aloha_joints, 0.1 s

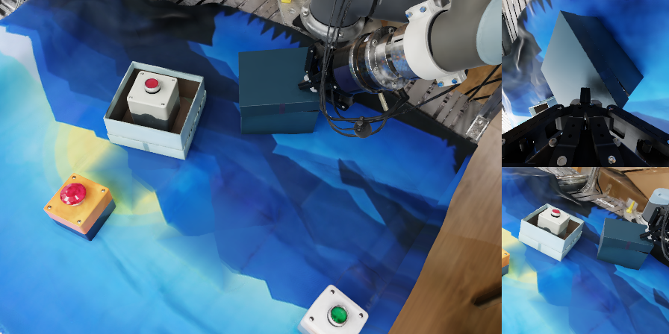R joints 30 -94 112 -80 -120 -134, 282 95 123, -7 -61 -79, 10 78 -61, 0. Camera 791 313 743, -43 -27 -86, -60 80 5
[0.524, -1.640, 1.946, -1.403, -2.088, -2.337, 0.00]

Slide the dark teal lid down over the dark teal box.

[0.525, -1.630, 1.963, -1.427, -2.088, -2.337, 0.00]
